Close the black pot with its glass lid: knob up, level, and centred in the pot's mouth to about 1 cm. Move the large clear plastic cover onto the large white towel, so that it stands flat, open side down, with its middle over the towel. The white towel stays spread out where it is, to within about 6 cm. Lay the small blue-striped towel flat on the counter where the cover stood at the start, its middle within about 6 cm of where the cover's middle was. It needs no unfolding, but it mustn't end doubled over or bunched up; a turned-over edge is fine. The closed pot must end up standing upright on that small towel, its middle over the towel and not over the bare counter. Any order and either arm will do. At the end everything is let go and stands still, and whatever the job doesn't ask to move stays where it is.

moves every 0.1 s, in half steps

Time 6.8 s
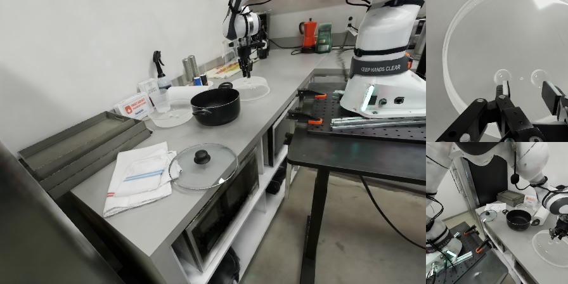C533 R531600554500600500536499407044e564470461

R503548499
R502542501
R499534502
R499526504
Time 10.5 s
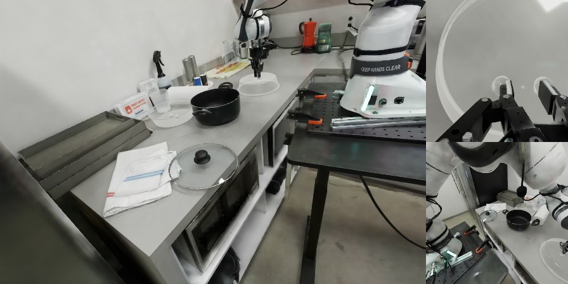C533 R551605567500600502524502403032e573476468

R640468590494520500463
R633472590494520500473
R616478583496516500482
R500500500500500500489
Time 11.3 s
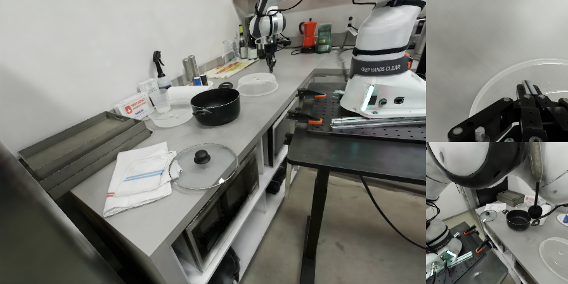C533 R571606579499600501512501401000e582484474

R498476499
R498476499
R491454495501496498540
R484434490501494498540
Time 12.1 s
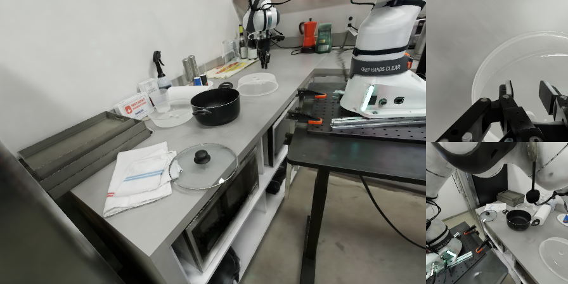C533 R561598578499600504518504402037e579478471

R393478403493484495506
R418486416493488495500
R461486443497492497500
R492484465
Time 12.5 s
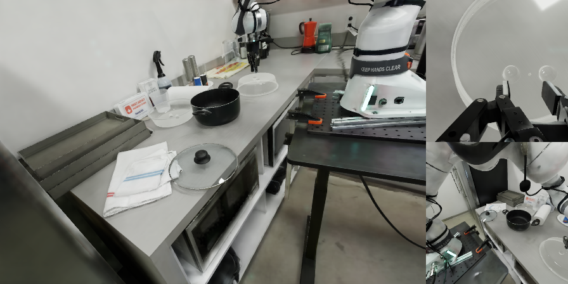C533 R544597567500600501525501403044e572474467

R510482478
R515482482
R513482483
R513482483
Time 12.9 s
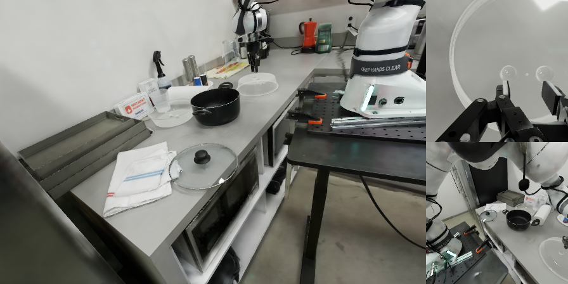C533 R545597567500600501525501403044e572473466

R508484484
R505488487
R501494492
R500500496
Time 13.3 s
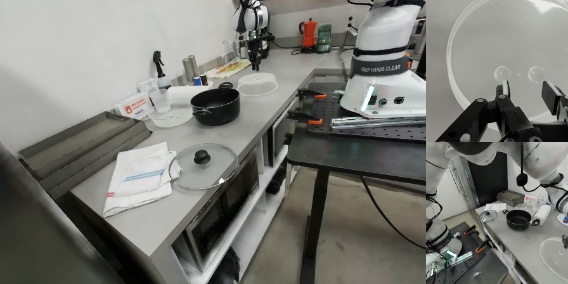C533 R546595565501600501526500403044e572470465

R496504499
R496506500
R497504503
R498504506
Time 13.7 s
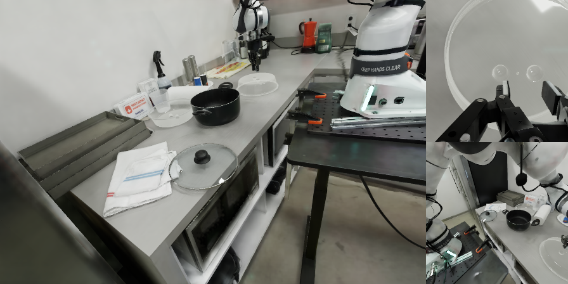C533 R545595564501600500526500403044e572470465

R500502506
R500502506
R500502506
R500502506
R500502506
R502522507
R501542509497500501500
R503560510
R502574511
R500566513
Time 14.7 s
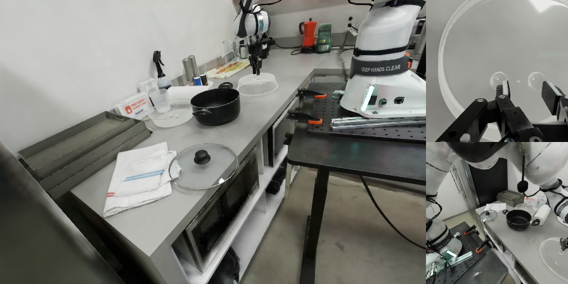C533 R547602564501600499526499403044e572474467

R496552511
R494538511
R492530510
R493528506
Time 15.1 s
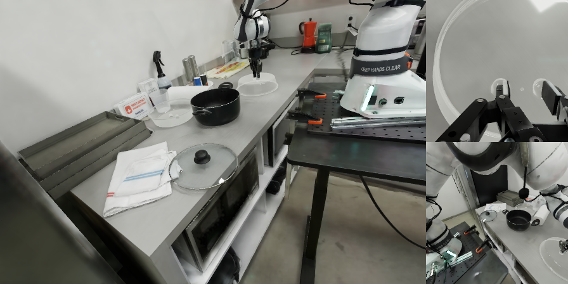C533 R546606565501600500526499403044e572477468

R496526505
R499522504
R498514506
R499510504
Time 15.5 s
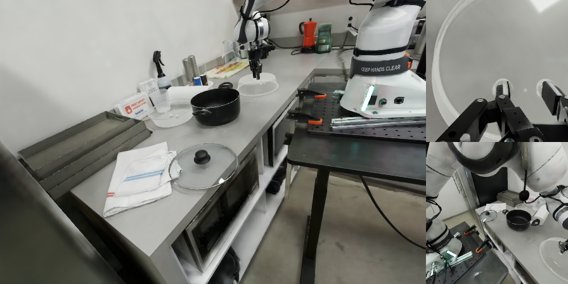C533 R546607565501600500526499403044e572479469

R499510504
R499510504
R499510502
R498510499
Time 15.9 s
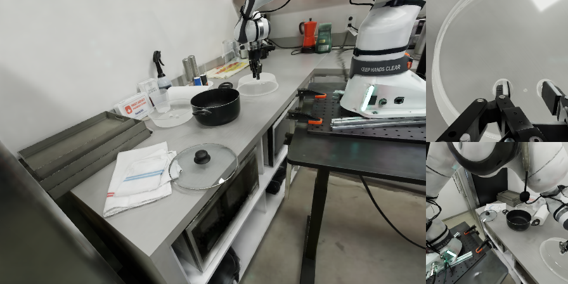C533 R546608566500600500526500403044e572479469

R499510497
R499510497
R499510497
R500510496
R500510496
R500508496
R500508496498498499460
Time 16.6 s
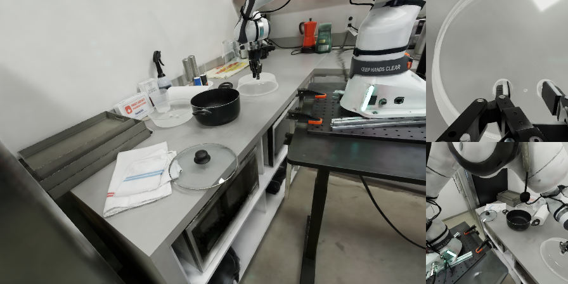C533 R546608566500600500526500403044e573479469

R500508496498498499460
R500510494498500499460
R500510494
R500510494
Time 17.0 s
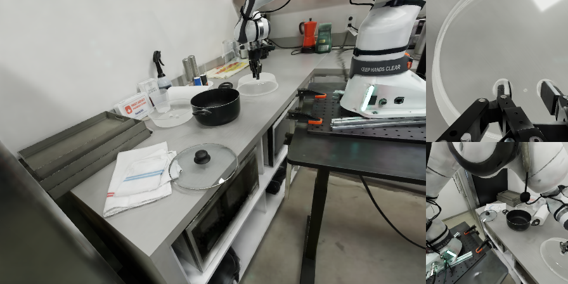C533 R546607567500600500526500403040e573480469

R500510494
R501510492
R501510492
R501510492
R501510492
R501510492
R501510492
R501510492
R501510492
R501510492
R501510492
R501510492
R501510492
R501510492
R501510492
R499510491
R501510492
R504496495
R508482496
R536474513498506499490
R560468528498510499490
R589468548497514501490
R606468560497516501490
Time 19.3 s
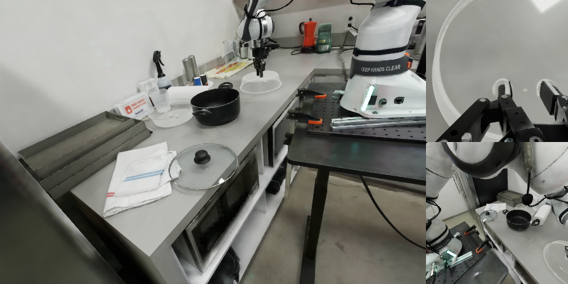C533 R554606571500600501522501402039e577480471

R612472567496516500490
R609474568496516499490
R597480566496516499490
R587484564498514499490
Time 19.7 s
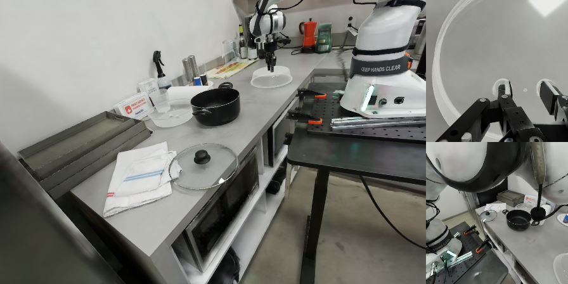C533 R573605581500600500513501401039e585485475

R562494551498512499490
R543502539498508499490
R517508523498506499490
R499508515
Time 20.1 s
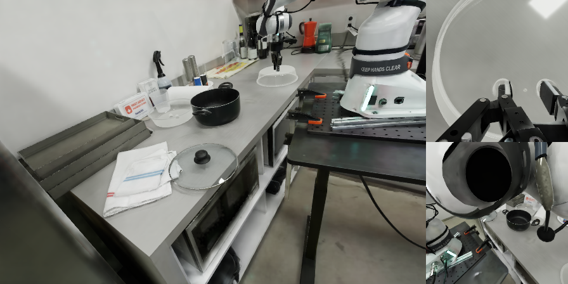C533 R582607586500600501509501400039e590492477

R489500507
R486494503
R489494500
R491496497
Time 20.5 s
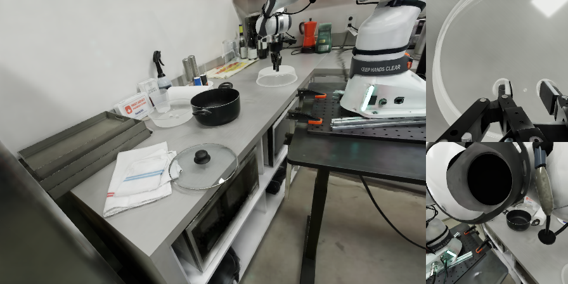C533 R581607588499600501509501400039e590494477

R491496497
R491496495
R491496495
R493496495
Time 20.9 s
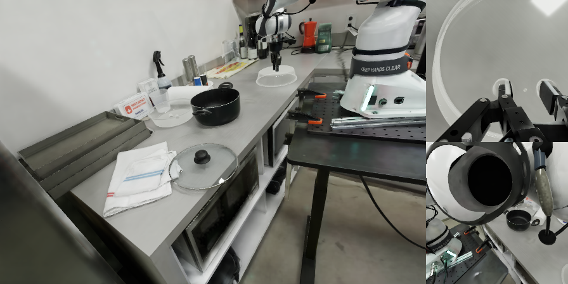C533 R581607588499600501509501400039e590495478

R493496495
R497496497
R499496497
R503496499
